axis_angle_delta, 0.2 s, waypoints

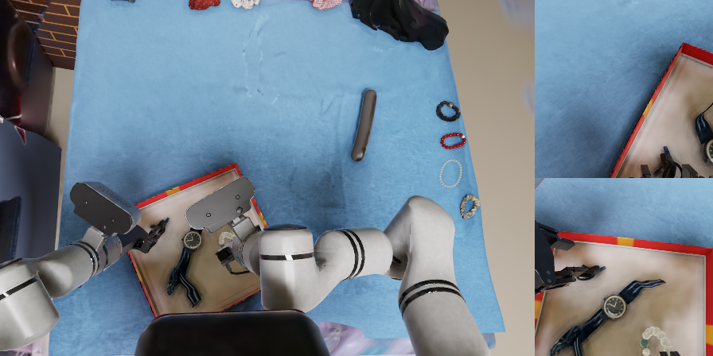R 222 -40 117, 17 11 -98, 53 -85 0, 6. L 262 129 72, 38 -28 -88, -58 -81 1, 39. Camera 142 1 851, 26 -14 -96, -4 -99 13

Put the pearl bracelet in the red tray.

right position: 0.1 -0.5 -4.9; rotation: -0.12 0.06 -0.99 0.7; gripper: 0.0
left position: 2.8 6.0 6.9; rotation: 0.56 -0.82 0.06 0.6; gripper: 3.8
